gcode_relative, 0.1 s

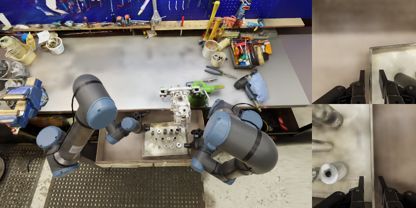R -31 -247 -142, 17 21 -96, -6 -97 -22, 22. L 109 61 -148, 15 -23 -96, -6 -97 22, 22. Camera -278 -10 1069, 44 -2 -90, -7 -100 -1

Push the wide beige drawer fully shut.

T1 G91 G1 X-1.5 Y-1.4 Z5.5 A0.0 B0.0 C0.0 S22.2
T2 G91 G1 X-2.5 Y0.8 Z4.7 A0.0 B0.0 C0.0 S21.9
